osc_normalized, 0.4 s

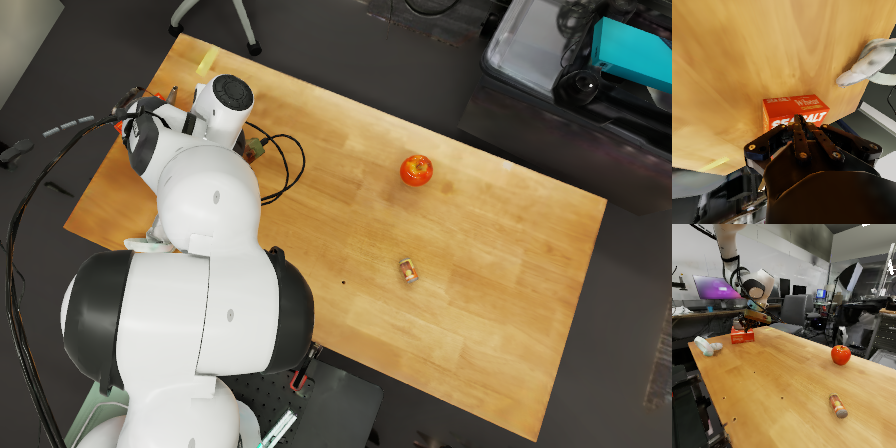R 499 344 78, -18 45 -88, -91 27 33, 0. Camera 294 -115 990, 21 9 -97, 41 -91 0

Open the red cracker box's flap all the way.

[-0.002, 0.002, -0.005, 0.000, 0.000, 0.000, 1.00]
